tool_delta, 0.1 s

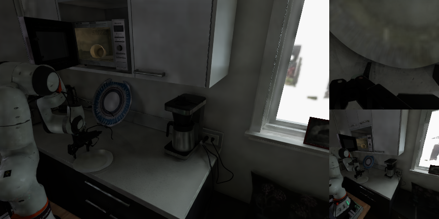R -525 706 1004, -6 100 5, -57 1 -82, 88. Camera 712, 0 37 93, 100 0 0

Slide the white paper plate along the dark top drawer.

R525500498500501500501
